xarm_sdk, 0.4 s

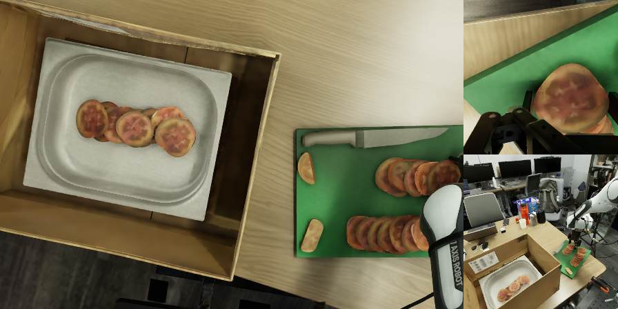R 526 -258 30, -1 24 -97, -96 28 8, 75. Camera 670 83 1256, -13 4 -99, 15 -99 -6
arm.set_servo_cartesian([526.1, -258.2, 29.7, 175.1, 13.0, -107.3])
arm.set_gripper_position(765)

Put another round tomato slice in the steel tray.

arm.set_servo_cartesian([527.7, -259.4, 61.9, 175.2, 12.9, -107.3])
arm.set_gripper_position(769)
